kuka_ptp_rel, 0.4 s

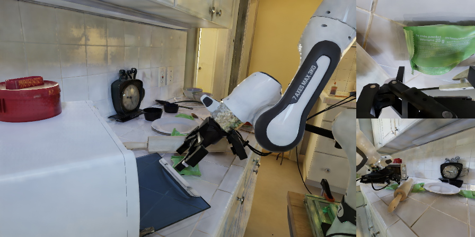R joints 52 -10 -48 -164 -1 198 -16, 508 63 28, 63 16 -76, -31 95 -7, 87. Camera 322 640 352, 30 -90 -30, -94 -33 6

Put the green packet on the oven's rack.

PTP_REL {A1 8.22, A2 2.74, A3 -9.70, A4 0.57, A5 -5.36, A6 2.23, A7 4.59}
GRIP(87.2)
